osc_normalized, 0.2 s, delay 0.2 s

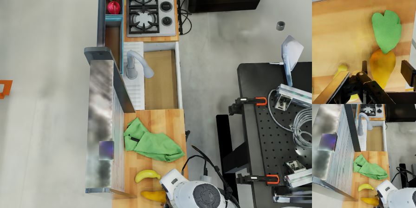R 610 197 38, 29 -3 -96, 9 100 -1, 52. Camera 643 230 1148, 0 -33 -94, -100 -1 0

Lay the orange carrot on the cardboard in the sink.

[0.007, 0.000, -0.026, 0.000, 0.000, 0.000, -0.22]
